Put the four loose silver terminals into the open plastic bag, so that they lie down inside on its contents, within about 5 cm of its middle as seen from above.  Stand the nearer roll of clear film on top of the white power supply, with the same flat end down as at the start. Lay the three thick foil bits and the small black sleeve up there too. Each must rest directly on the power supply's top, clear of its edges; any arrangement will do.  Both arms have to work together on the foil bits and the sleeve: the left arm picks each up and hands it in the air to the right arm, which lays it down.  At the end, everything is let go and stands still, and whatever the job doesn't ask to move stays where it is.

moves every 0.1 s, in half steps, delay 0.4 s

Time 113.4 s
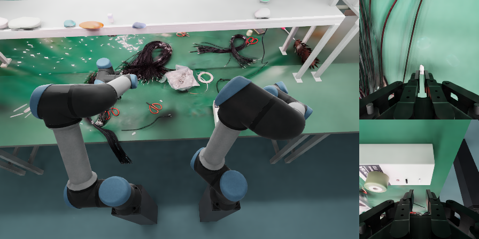C557 R572736407429570499501500400022 L395754452499600500599501516008

hold
hold
L518500507502504498493
L569504524508516495493
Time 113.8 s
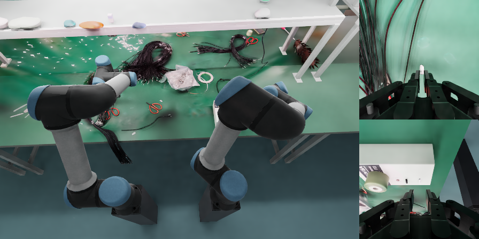C557 R572736407429570499501500400022 L395751452499600500599501516008

L645508544517536489493
L725512553523556483493
L792512545528574478493
L705510523519552485493
L734508501521558483493
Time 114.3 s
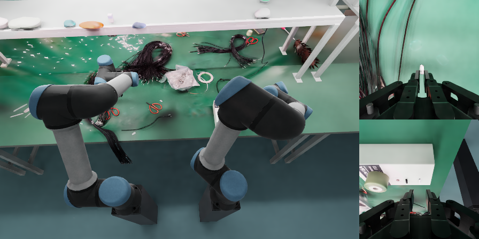C557 R572736407429570499501500400022 L402751455501600503599498510008

L786504475527570480493
L752504472523562481493
L754498440523566479493
L783490404528576476493
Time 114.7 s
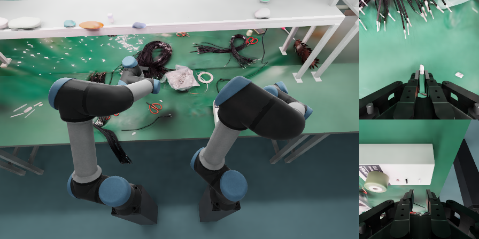C557 R572736407429570499501500400022 L444751463516597516595489472008

L748494410523568479493
L724490384521564479493
L722484356524568475493
L695488370519558479493
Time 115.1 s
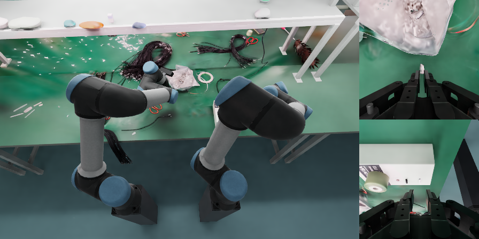C557 R572736407429570499501500400022 L501749454540589521568486428008

L657490370517550481493
L637488367517548481493
L651484341520556477493
L587494397511534487493
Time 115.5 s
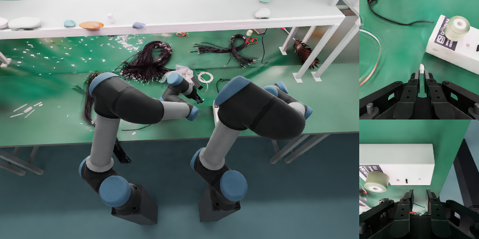C557 R572736407429570499501500400022 L537745434558580514536491407008

L535504452504514496493
L507510486
L498510496
L498510496
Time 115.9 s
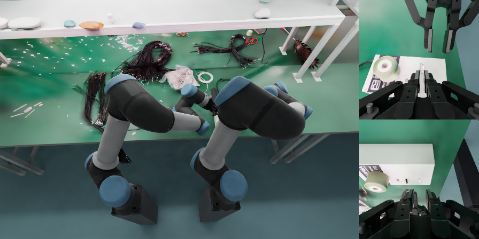C557 R572736407429570499501500400022 L564741409571570502503500400008

L498510496
L498506498
L498504498
hold
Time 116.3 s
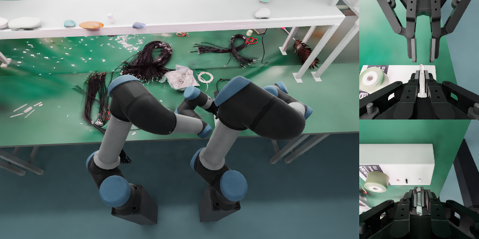C557 R572736407429570499501500400022 L565741408571570502502501400008

hold
hold
hold
R498502500
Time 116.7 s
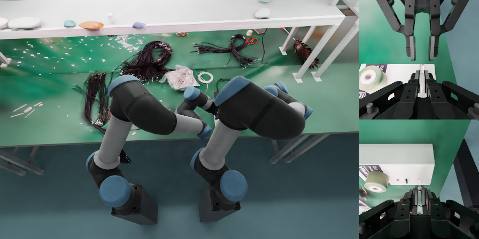C557 R572736407429570499501500400022 L565742407571571502502501400008

R496506500
R494506500
R494506500
R492506499
R492506499
R492508499
R492506499
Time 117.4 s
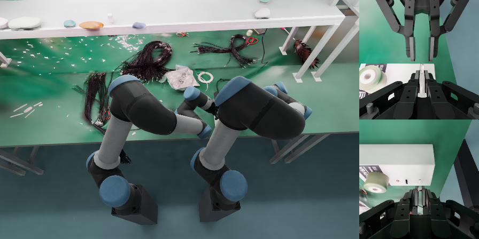C557 R572736407429570500501500400022 L565742407571571502502501400008

R492508499
R492506499
R492506499
R492506499
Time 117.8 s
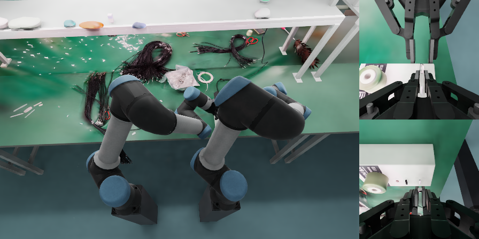C557 R571737407429570500501500400022 L565742407571571502502501400008

R492508499
R492508499
R492506499
R492506499
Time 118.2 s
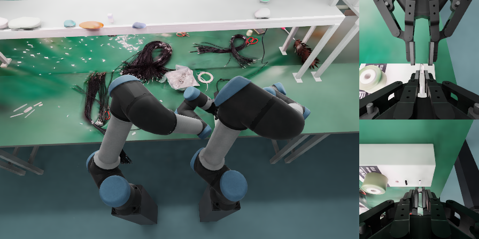C557 R571738407429570500501500400022 L565742407571571502502501400008

R494504500
R494504500
R496502500
R496502500
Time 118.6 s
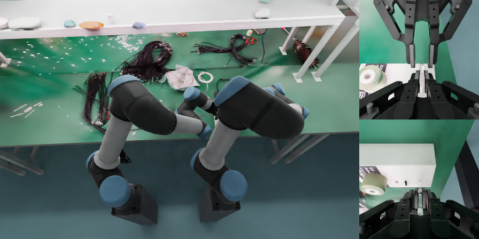C557 R570738407429570500501500400022 L565742407571571502502501400008

hold
hold
hold
hold
R500502500500498500478
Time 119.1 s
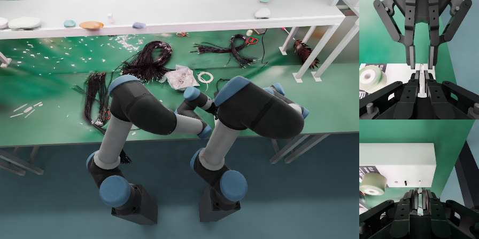C557 R569739407429570500501500400022 L565742407571571502502501400008

R500502500500500500478
R500500500500500500481
R500498500500500500494
R500498500500500500493
R500498500500500500493
hold
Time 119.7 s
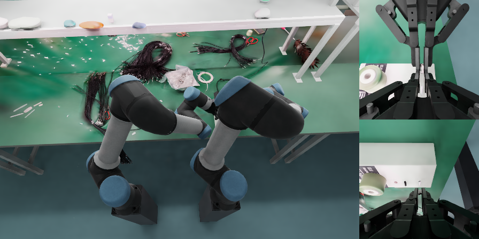C557 R569739407429570499501500400007 L565742407571571502502501400008

hold
L500498500498500500514
L500498500498500500514
L500498500500500500514
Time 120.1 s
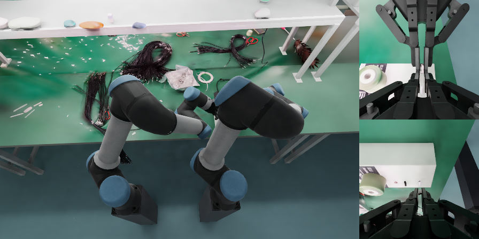C557 R569739407429570499501500400007 L565742407571571502502501400008

L502498502500500500505
L494494502
L488488501
L482486501
